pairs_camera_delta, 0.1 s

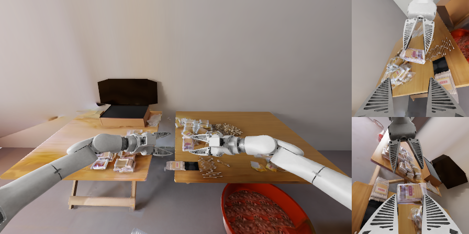R 90 146 748, -74 12 67, 11 -95 29, 64. L -35 141 756, 74 12 66, 11 95 -29, 95. Base. Camera 634, 0 -87 -50

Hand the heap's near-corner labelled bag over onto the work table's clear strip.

R: position x=+11 y=+3 z=-1 rotation rx=-1.3 ry=+2.5 rz=+3.5 grip=-17 | L: position x=-12 y=-1 z=+2 rotation rx=-1.3 ry=-2.6 rz=-3.2 grip=+1 | base forward=+0 left=+0 turn_left=+0.0
